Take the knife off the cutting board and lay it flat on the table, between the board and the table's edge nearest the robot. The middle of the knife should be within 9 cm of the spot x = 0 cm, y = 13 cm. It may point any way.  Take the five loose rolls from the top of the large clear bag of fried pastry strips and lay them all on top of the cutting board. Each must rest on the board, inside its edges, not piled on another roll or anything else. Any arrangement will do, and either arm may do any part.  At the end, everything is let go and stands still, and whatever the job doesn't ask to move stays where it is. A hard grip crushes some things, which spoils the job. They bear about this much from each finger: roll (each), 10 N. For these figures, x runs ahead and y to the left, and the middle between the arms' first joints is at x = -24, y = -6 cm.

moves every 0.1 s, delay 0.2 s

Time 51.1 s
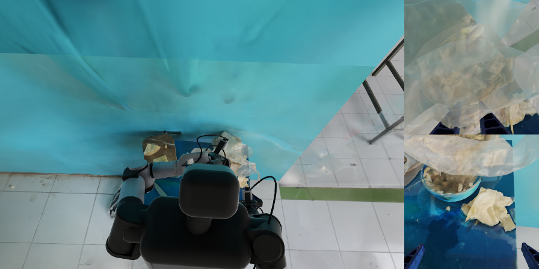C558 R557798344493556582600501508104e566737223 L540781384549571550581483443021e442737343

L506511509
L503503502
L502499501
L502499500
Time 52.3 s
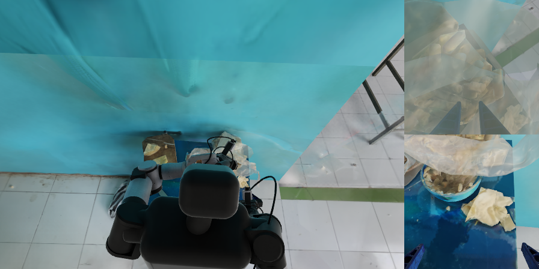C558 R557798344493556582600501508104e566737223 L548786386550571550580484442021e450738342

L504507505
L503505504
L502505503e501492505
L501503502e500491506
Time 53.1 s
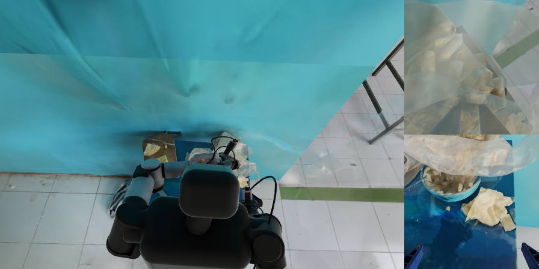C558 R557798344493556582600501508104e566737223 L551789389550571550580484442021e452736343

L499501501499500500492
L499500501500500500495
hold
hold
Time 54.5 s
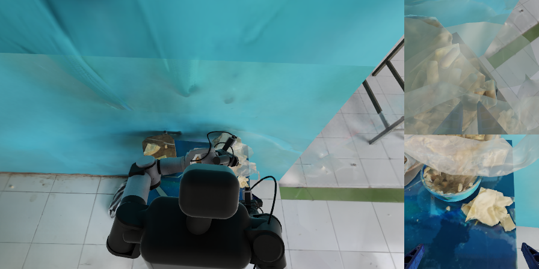C558 R557798344493556582600501508104e566737223 L550781388555570546577480439017e448733346

hold
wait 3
L487497498499497502500
L473493498498495503500
L455492506496492505500
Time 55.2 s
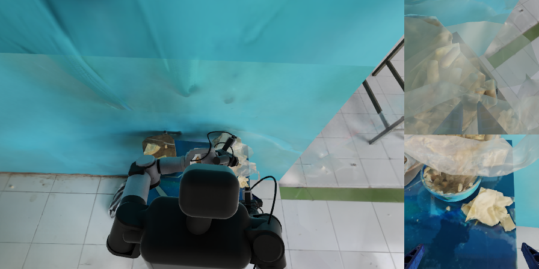C558 R557798344493556582600501508104e566737223 L549781388554570546577480440017e447732346

L442494511495490506500
L438496519495489506500
L440500522495489506500
L439502525495488507500e477498496
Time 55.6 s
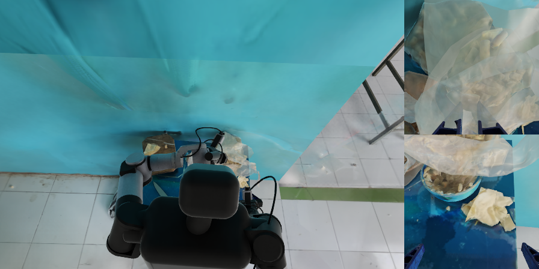C558 R557798344493556582600501508104e566737223 L530779391542577548585484451017e437729347

L438503524495488507500e480499495
L438503525494488506500
L438502526495489507500
L438502526495488507500
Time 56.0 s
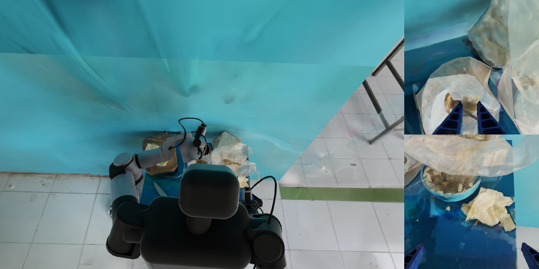C558 R557798344493556582600501508104e566737223 L505781401526584547593490466017e428726347

L438502525495488507500
L441507524495489506500e491498497
L444512522496491505500e493502496
L454525516497493503500
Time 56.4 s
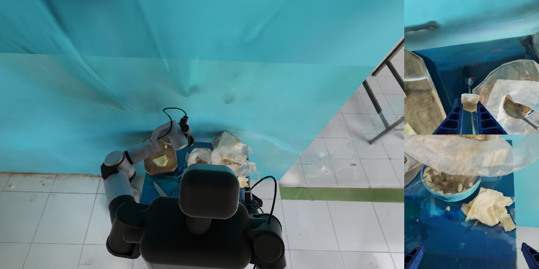C558 R557798344493556582600501508104e566737223 L483782411512589544598497480017e422722347

L462533512498495502500
L472533507
L478530505
L489517502
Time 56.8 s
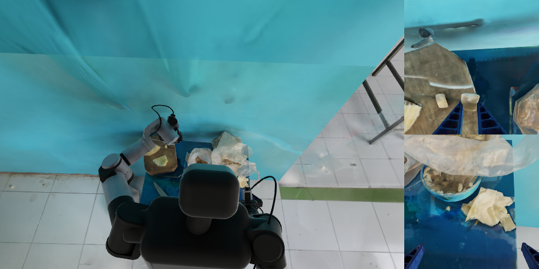C558 R557798344493556582600501508104e566737223 L464792419503591540599501489016e419725345

L496506500
hold
hold
hold
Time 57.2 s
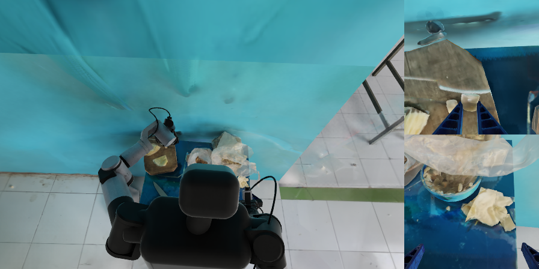C558 R557798344493556582600501508104e566737223 L460798420502592540599502490016e418727343

hold
L500505501
L500511501
L499513500
L499511499
L499508500
L499506499
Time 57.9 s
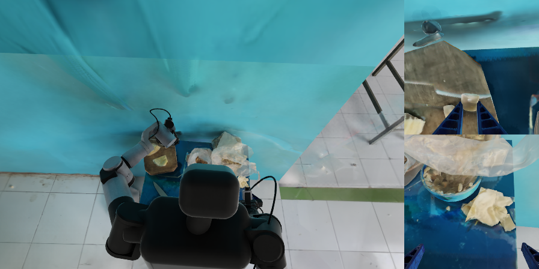C558 R557798344493556582600501508104e566737223 L460801420503591540599502490016e419728343

L499503499500500500514
L499502499500500500510
L499502499500500500505
hold
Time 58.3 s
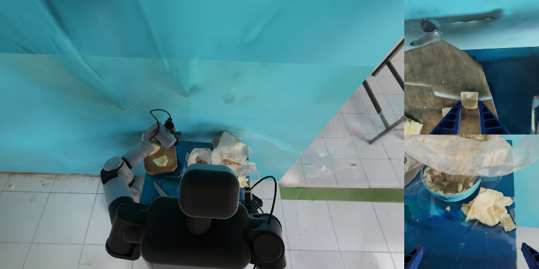C558 R557798344493556582600501508104e566737223 L460803420503591540599501490024e420729343

hold
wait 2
L499487500
L500475499
L513460494501498497500
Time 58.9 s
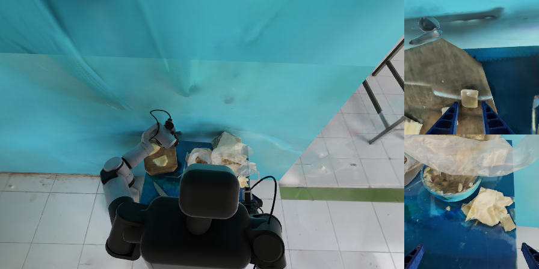C558 R557798344493556582600501508104e566737223 L460803420503591540599501490027e420729343

L524455487501496494500
L541466481502494489500
L551481476503491486500
L556490471502491485488
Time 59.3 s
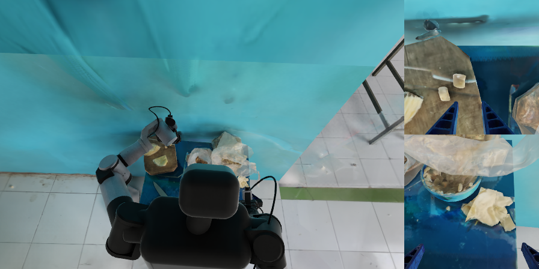C558 R557798344493556582600501508104e566737223 L464790417504591540600498494027e417725344

L557489471502491485488e516525493
L556489472502490485493e521527493
L557490471501490485500
L556490472501491485500
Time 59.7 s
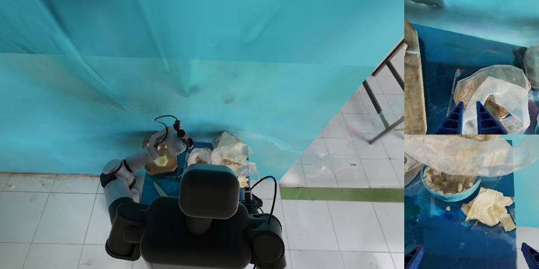C558 R557798344493556582600501508104e566737223 L487783404518587546596475511016e421732341

L557490471502491485500
L557495473501492487500
L559499474501493488500
L558505480501494490500
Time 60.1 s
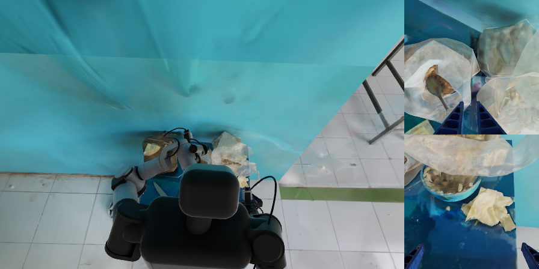C558 R557798344493556582600501508104e566737223 L510779393529581551586454525015e431741338

L559511482500495492500
L553516490500496494500
L548518495500497496500
L529520505
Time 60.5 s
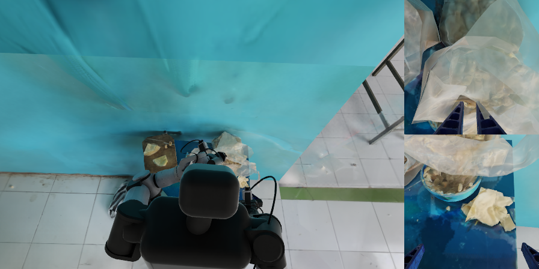C558 R557798344493556582600501508104e566737223 L533781385535576555575442532015e446747335

L515519510e508489509
L503511509e499489511
L500502503
hold
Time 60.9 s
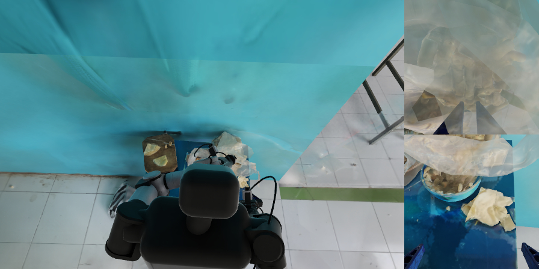C558 R557798344493556582600501508104e566737223 L544788386536575555573440534015e455746334

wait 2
L502504503
L504507505
L504508505
L504507505e500490509
